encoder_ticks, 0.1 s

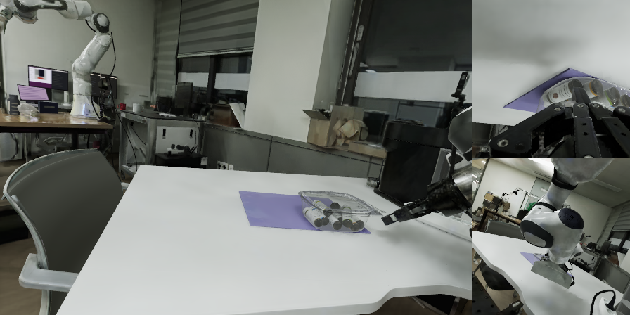R joints 77 -59 -125 -152 -4 196 -87, 460 -170 57, 66 28 -70, -40 92 -1, 0. Camera -7 381 288, 94 -28 -20, -26 -96 12
2929,1374,629,316,2006,4282,1053,0

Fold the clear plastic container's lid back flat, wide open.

2933,1412,663,310,2033,4273,1091,0
